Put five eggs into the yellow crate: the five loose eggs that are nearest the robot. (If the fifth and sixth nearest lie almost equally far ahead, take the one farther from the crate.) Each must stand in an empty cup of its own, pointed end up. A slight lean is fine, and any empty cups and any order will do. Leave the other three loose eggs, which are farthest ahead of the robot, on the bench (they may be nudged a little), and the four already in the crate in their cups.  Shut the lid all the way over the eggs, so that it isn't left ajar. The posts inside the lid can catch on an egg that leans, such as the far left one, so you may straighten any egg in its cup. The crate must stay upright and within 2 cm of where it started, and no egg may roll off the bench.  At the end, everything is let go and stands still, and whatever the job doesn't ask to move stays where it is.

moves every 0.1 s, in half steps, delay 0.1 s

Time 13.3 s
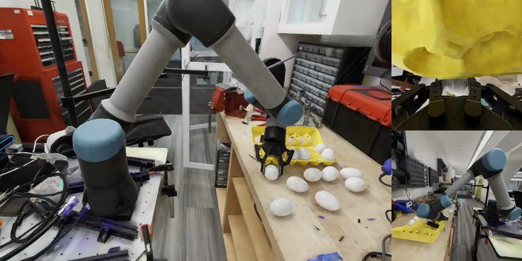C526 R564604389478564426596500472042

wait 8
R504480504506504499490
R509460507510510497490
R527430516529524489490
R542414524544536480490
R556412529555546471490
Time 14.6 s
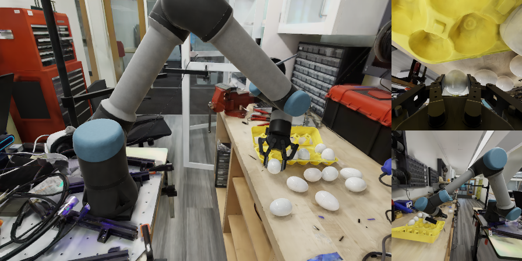C526 R568594392474576440592500460042

R560424530555548467490
R568440530554548463490
R573446533552548459490
R579456535546548454490
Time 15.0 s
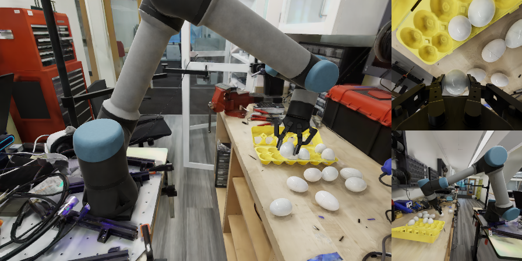C526 R580583397480595478575500434042

R581462536543548452490
R581478534539548447490
R581486532537548445490
R577500531532548441490
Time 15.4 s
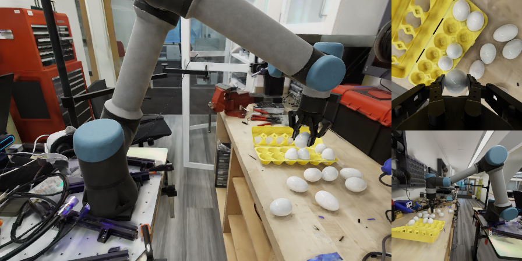C526 R595579404510599505552499414042

R576504529528550440490
R568518526522550438490
R564528524520548438490
R550540521513542445490
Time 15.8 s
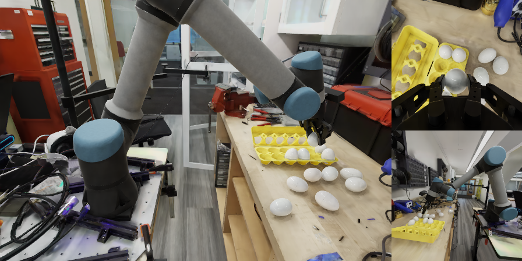C526 R609581409550586510522499403042

R541544516508536453490
R523540510503524470490
R511534507502514480490
R502518504501506492490
